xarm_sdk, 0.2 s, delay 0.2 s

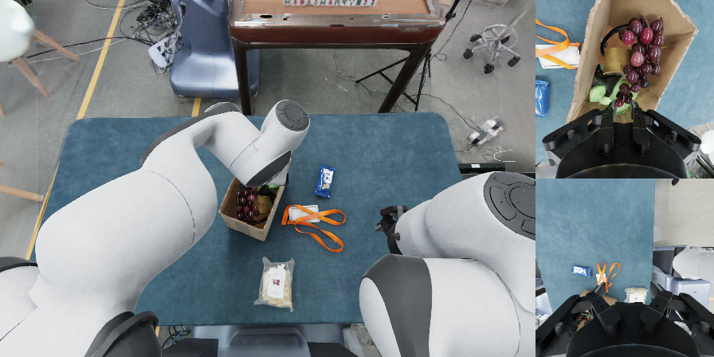R 333 -249 320, 1 -1 -100, -100 -2 -1, 85. L 582 18 142, 8 23 -97, -3 97 23, 25. Camera 250 -20 880, 39 1 -92, 3 -100 0
right.set_servo_cartesian([333.5, -248.6, 319.8, -179.6, -0.5, -88.8])
right.set_gripper_position(850)
left.set_servo_cartesian([581.8, 17.9, 141.9, 166.8, 5.2, -179.2])
left.set_gripper_position(255)

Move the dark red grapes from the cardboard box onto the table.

left.set_servo_cartesian([579.1, 13.6, 212.5, 166.7, 4.8, -179.3])
left.set_gripper_position(4)
